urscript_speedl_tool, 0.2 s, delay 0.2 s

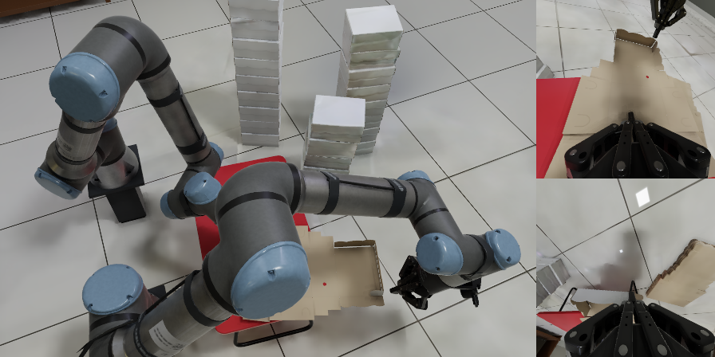R 308 1043 445, -44 89 10, -1 11 -99, 1. L 20 1071 540, 58 79 -20, 1 -26 -97, 0. Camera 1088, 0 80 60, 100 0 0

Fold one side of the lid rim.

speedl(in_tool([-0.023, 0.053, 0.008, 0.23, 0.21, -0.07]), a=5) # right
rq_move(254) # right
speedl(in_tool([0.002, 0.000, 0.002, 0.00, 0.00, 0.00]), a=5) # left
rq_move(255) # left
